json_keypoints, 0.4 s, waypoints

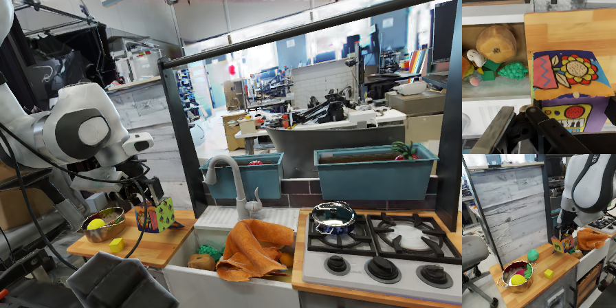R 586 89 128, 21 1 -98, -4 100 1, 65. Camera 184 -382 411, 86 41 -30, 37 -91 -19
{"arm": {"points": [560.4, 86.9, 245.2, 587.1, 46.1, 127.6, 584.1, 131.0, 128.1]}}

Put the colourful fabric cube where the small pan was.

{"arm": {"points": [519.5, 129.0, 199.8, 554.1, 110.2, 84.3, 554.8, 155.3, 86.0]}}
